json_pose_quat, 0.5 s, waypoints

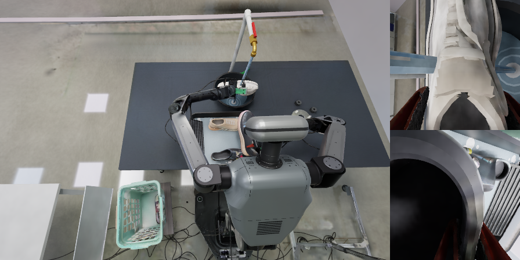R 206 -60 154, 2 57 -82, -21 81 55, 10. L 573 -10 209, 55 -51 -66, -74 7 -67, 60. Camera -67 288 1166, 36 -2 -93, -6 -100 0
{"right": {"position": [0.206, -0.060, 0.154], "rotation": [0.040, -0.096, 0.950, 0.296], "gripper": 0.010}, "left": {"position": [0.573, -0.010, 0.209], "rotation": [0.074, -0.551, 0.727, -0.404], "gripper": 0.060}}

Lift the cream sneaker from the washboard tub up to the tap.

{"right": {"gripper": 0.000}, "left": {"position": [0.575, -0.017, 0.209], "rotation": [0.080, -0.546, 0.727, -0.408], "gripper": 0.021}}
